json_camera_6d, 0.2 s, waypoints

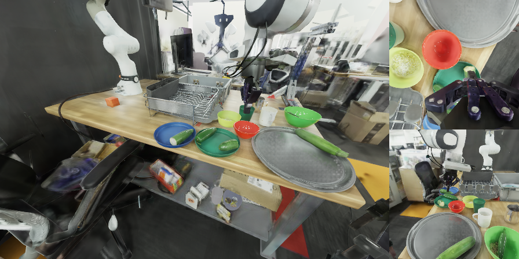R 194 -71 497, -1 94 33, 4 33 -94, 1. Camera 359, 2 -84 -54
{"arm": {"position": [0.194, -0.071, 0.497], "rotation": [0.999, -0.008, 0.037, 0.038, 0.332, -0.943], "gripper": 0.001}}

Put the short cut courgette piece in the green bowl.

{"arm": {"position": [0.189, -0.070, 0.495], "rotation": [0.999, -0.013, 0.045, 0.047, 0.332, -0.942], "gripper": 0.041}}
